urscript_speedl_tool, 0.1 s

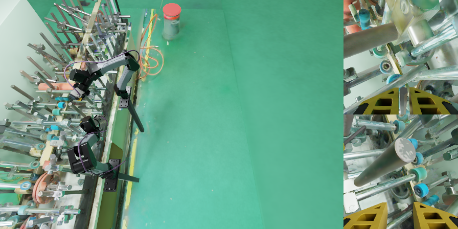R -640 917 551, -66 60 -46, -75 -57 33, 21. L -630 1055 423, -74 47 48, 28 86 -42, 6. Camera 2034, 0 91 42, 100 0 0

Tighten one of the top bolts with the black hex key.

speedl(in_tool([0.000, 0.000, 0.000, 0.00, 0.00, 0.00]), a=5) # right
rq_move(201) # right
speedl(in_tool([-0.009, 0.009, -0.016, 0.04, 0.18, 0.10]), a=5) # left
rq_move(255) # left
